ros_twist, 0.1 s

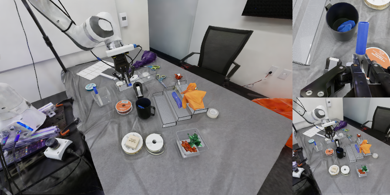R 514 -165 168, -5 -52 -85, -98 20 -6, 13. Camera 307 -658 536, 40 62 -67, 81 -58 -6

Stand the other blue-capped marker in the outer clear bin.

twist: {linear: {x: -0.088, y: 0.077, z: 0.026}, angular: {x: -0.57, y: 0.12, z: 0.10}}
gripper: {position: 0.000}
